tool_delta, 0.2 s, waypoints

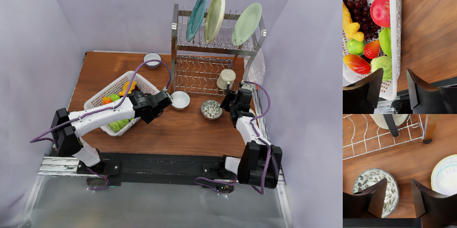R 318 811 486, 11 61 79, 94 20 -29, 46. L -113 750 394, -6 83 55, 66 45 -60, 43. Camera 916, 2 89 46, 100 -2 0

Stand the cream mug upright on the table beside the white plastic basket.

R534494520509520478501 L495498501502496499501
